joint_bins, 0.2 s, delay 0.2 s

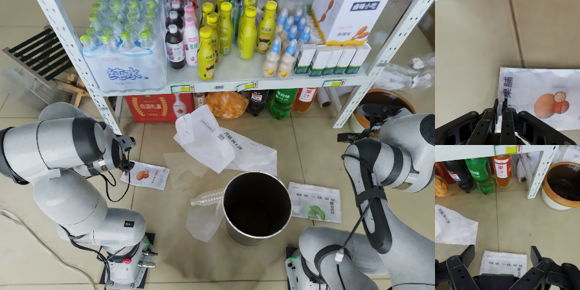R joints -6 -64 -6 -159 -1 124 -10, 348 -422 399, 49 -1 -87, 0 -100 1, 90. L joints 1 2 18 -165 -4 166 28, 330 474 21, 1 -1 -100, -11 -99 1, 9. Camera -173 11 1138, 52 3 -85, 9 -100 2

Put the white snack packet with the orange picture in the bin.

128 128 128 128 128 128 128 255 131 99 127 126 149 101 109 1
